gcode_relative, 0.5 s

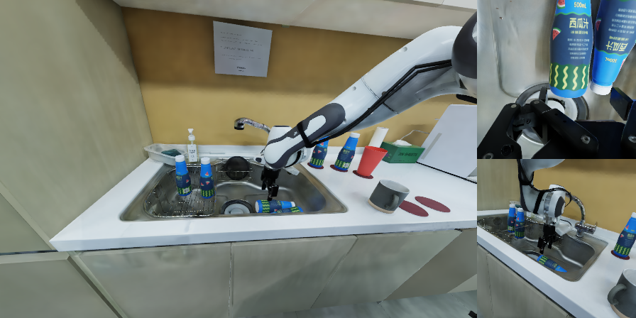R 636 157 -72, -1 5 -100, -100 -7 1, 79. Camera 122 382 379, 89 -13 -43, -12 -99 5

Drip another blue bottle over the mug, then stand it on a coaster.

G91 G1 X0.0 Y0.2 Z-1.0 A0.0 B0.0 C0.0 S79.7
